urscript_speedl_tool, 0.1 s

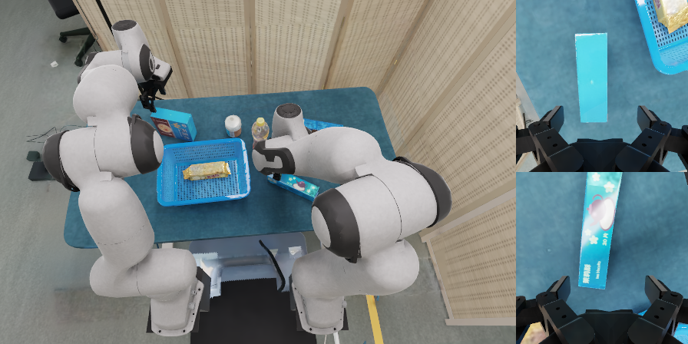R 89 962 519, 1 100 -3, -34 -3 -94, 85. L -387 867 765, 0 100 0, -25 0 -97, 85. Camera 1100, 0 89 47, 100 0 0

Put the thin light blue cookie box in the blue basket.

speedl(in_tool([0.074, -0.017, 0.019, -0.01, 0.00, 0.13]), a=5) # right
rq_move(0) # right
speedl(in_tool([0.000, 0.000, 0.000, 0.00, 0.00, 0.00]), a=5) # left
rq_move(0) # left
